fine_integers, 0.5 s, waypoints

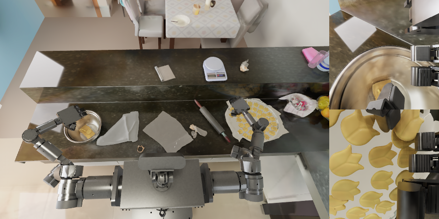R 609 -624 26, 15 -21 -96, -96 19 -19, 27, tips -59 -71 133, -66 -109 132, -37 -114 121, -6 -90 63. L 459 565 195, 9 36 -93, 92 -39 -6, 23, tips -57 92 119, -58 117 115, -35 143 124, -11 105 33. Camera -102 6 1257, 50 -3 -86, -4 -100 2
60925,-62367,2557,19519,-24085,4134,2692,-5896,-7073,13301,-6623,-10946,13219,-3692,-11366,12087,-570,-8979,6319,45912,56451,19508,-23895,-15649,-4107,2311,-5699,9153,11920,-5759,11740,11508,-3480,14340,12397,-1094,10485,3257

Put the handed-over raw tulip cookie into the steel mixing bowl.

60663,-62533,4869,19508,-24104,4055,2546,-5896,-7072,13301,-6642,-10987,13248,-3691,-11365,12085,-572,-8970,6292,45901,56252,19259,-23908,-15639,-4088,2454,-5690,9213,11842,-5748,11708,11486,-3456,14276,12372,-1103,10486,3229
